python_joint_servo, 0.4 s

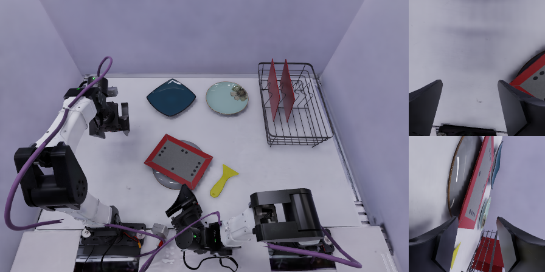R joints 94 114 42 39 56 -64, 128 79 62, 79 54 -30, 23 20 95, 50. L joints 4 90 73 -53 -2 -5, 319 339 129, 32 6 -94, 18 -98 -1, 74. Camera -129 14 855, 52 1 -85, 3 -100 1
right.servo_j([1.639, 1.981, 0.737, 0.684, 0.980, -1.125])
right.gripper.move(0.050)
left.servo_j([0.078, 1.579, 1.276, -0.932, -0.036, -0.089])
left.gripper.move(0.074)

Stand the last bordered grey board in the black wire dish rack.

right.servo_j([1.645, 2.057, 0.725, 0.832, 1.003, -1.145])
left.gripper.move(0.075)
